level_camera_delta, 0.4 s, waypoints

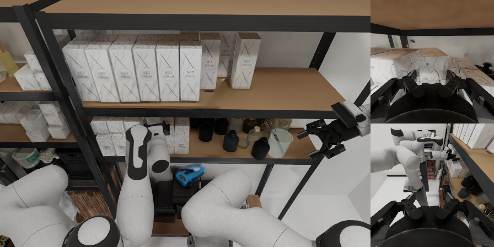R 425 548 502, -77 64 0, 1 1 100, 85. L -158 723 817, -19 17 97, 98 -1 19, 85. Camera 869, 0 66 75, 100 0 0

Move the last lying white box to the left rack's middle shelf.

R500500500500500500500 L512499506503501501501
